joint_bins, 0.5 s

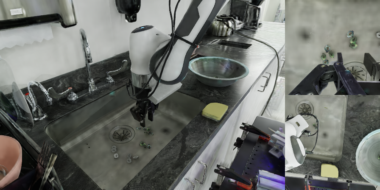R joints -1 22 15 -131 -10 151 29, 509 134 118, -1 0 -100, 14 99 0, 39. Camera 193 590 572, 50 -69 -52, -82 -57 -3

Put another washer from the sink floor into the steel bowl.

137 152 120 138 119 142 129 120
